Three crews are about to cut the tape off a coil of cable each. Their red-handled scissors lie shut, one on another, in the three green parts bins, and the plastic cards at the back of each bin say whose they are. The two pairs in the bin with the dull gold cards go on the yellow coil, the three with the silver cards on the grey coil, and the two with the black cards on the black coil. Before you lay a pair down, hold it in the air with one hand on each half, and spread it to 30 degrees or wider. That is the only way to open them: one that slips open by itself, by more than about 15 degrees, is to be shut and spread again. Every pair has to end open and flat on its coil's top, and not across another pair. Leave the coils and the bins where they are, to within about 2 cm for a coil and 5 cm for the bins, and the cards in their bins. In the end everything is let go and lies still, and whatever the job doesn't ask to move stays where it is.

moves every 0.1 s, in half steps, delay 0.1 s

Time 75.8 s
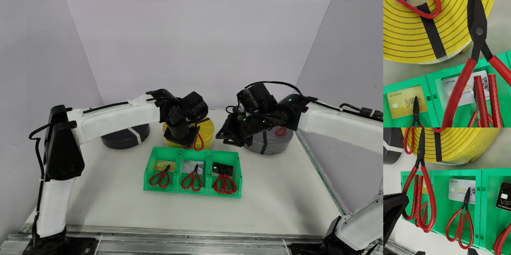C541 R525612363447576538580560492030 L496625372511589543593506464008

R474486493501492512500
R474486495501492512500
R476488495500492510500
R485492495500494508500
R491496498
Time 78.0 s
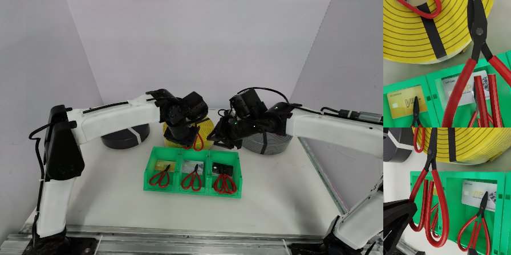C541 R517618366439571536574567494030 L496625372511589543593506464008

R467528515497496507500
R473526510495496503500
R479528507494496499500
R480526504493496497500
R483522506493496497500
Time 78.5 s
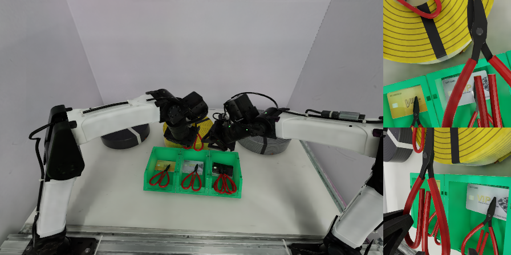C541 R513622368437570534572569493030 L496625372511589543593506464008

R483516506496494499500
R480514504496494499500
R482510504496496499500
R485506505
R488502503
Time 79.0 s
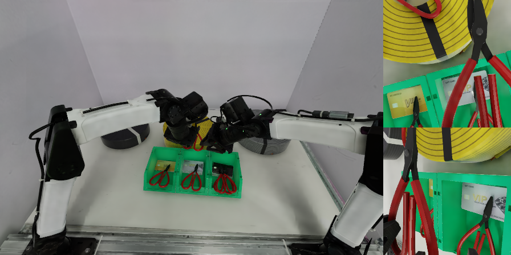C541 R512627368438572531573567491030 L496625372511589543593506464008

R490500502
R490498502
R490498502
R490500500
R496504499
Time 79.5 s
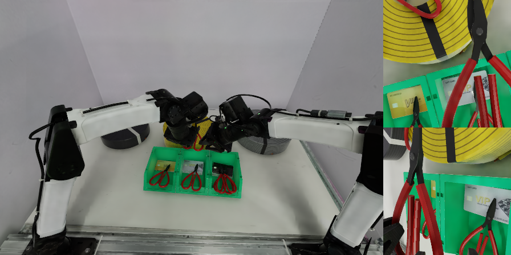C541 R511626369437571531573568492030 L496625372511589543593506464008

R499506496
R502504498
hold
hold
hold
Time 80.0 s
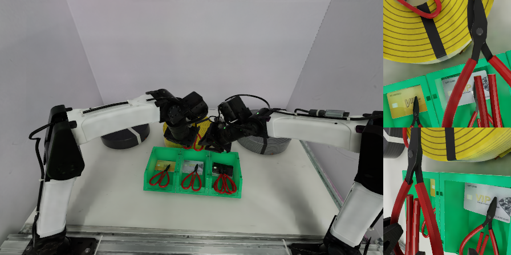C541 R511627369437572529573567491030 L496625372511589543593506464008

hold
hold
R500500500500498500470
R500500500500498500470
R500500500500498500483
R502502500500500500492
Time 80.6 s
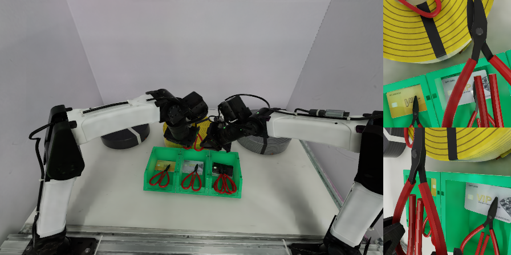C541 R510626369437572529573567492009 L496625372511590543593506464008

R502502500500500500492
R502502500500500500492
R511502502500486500492 L492500508500516502493
R521502504500472500492 L483500516500530502493
R528502504498458500492 L478500521502544502493
R531500503500450500492 L475498526504552499493
R534500505500448500492 L479496527504554499493
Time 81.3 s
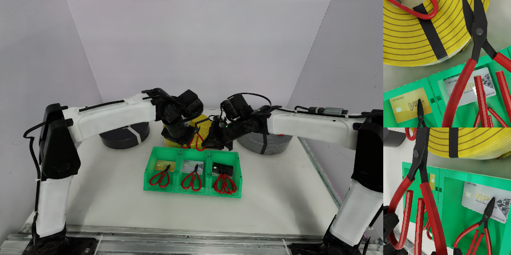C541 R512627369434572521574568501009 L493626373516590540589505454008

R538500504500448498492 L483498526504556499493
R531502499498462498492 L492500518502542500493
R521504493498474498492 L497502507502530500493
R515504486496486499492 L501502496500518500520
R512502487498492498492 L503502493502512500520
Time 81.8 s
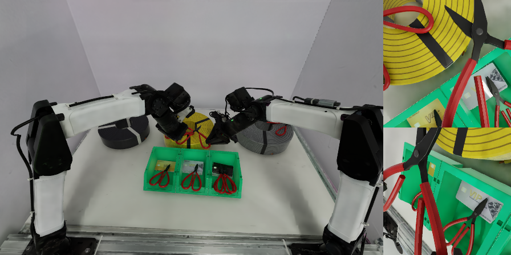C541 R516626372430571506571568518009 L490625378525590536576505435009

R506502489 L501500496502508500518
R503498495 L499502496502506498500
R500494498
R500494500 L500504498
R500494500 L504474501505502493500
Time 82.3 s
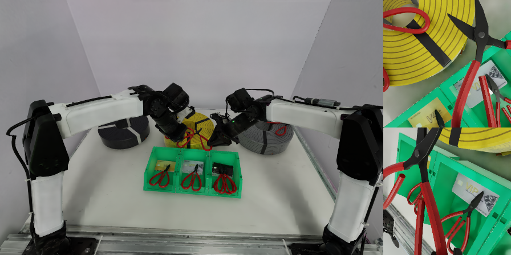C541 R517627370431573503572567520009 L490625377526589536573506432027

R500494502 L504446501509500486500
R500496502 L499430488510494479500
R500496502 L493422475511488475500
R521498520500510500492 L482464455500476482489
R539498537500518500492 L477510442487466488489
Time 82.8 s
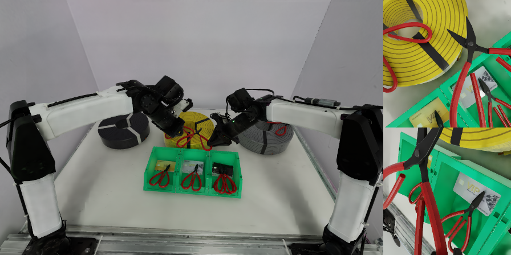C541 R517627370431572502571568520009 L489615375534585542574503433026

R546498541500520500492 L484540444483468496492
R556500551500526500492 L484556446480466500500
R559500553500528500492 L480552453482464502500
R566498559502532502492 L475544452482462500500
R551496548504526501492 L480528463487468499500
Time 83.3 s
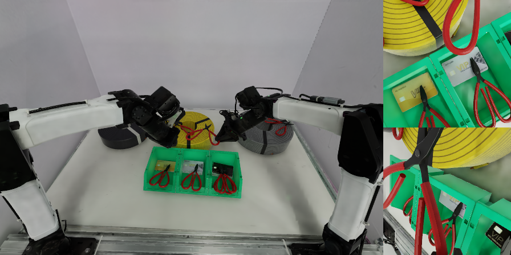C541 R527628379432572509573568509009 L485621364530588537583495445017

R554494552504528501492 L479528460487468499500
R555490554506528499492 L474534456486466501500
R565490564506532499492 L470544447482464504500
R557490555506528499492 L477536458486470503500
R560492559507530496492 L474538456485470505500
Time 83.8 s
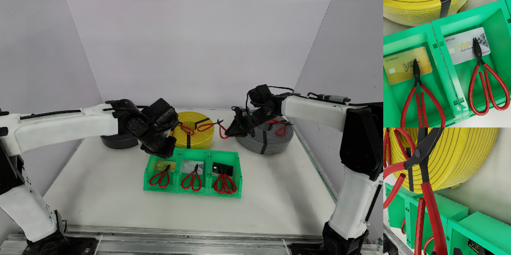C541 R538629388433572519573568497009 L482626356526590534591489459017

R558494561507532496492 L469540453485468505500
R566496570505534497492 L465546444483464506500
R556496561505530497492 L469540453485470507500
R560498567505530497492 L471534461487470507500
R558500571505532497493 L470534466487472507500
